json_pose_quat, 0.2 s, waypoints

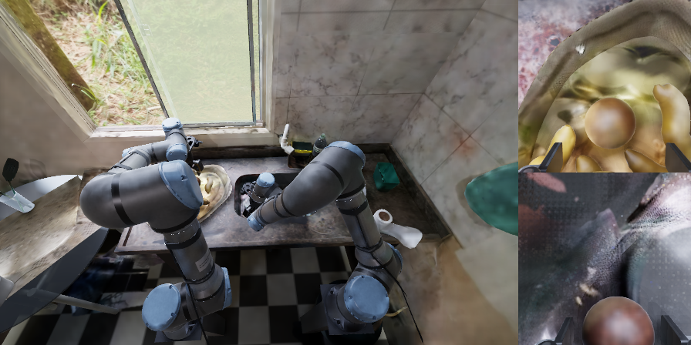R 477 48 20, 0 26 -97, 70 -69 -18, 78. L 597 350 236, 0 0 -100, -26 -97 0, 88. Camera -100 15 1060, 64 -2 -77, -3 -100 -1
{"right": {"position": [0.477, 0.048, 0.020], "rotation": [0.120, -0.917, -0.378, -0.048], "gripper": 0.078}, "left": {"position": [0.597, 0.350, 0.236], "rotation": [0.000, -0.992, 0.129, 0.000], "gripper": 0.088}}

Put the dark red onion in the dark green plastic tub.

{"right": {"position": [0.476, 0.049, 0.017], "rotation": [0.119, -0.917, -0.377, -0.049], "gripper": 0.037}}
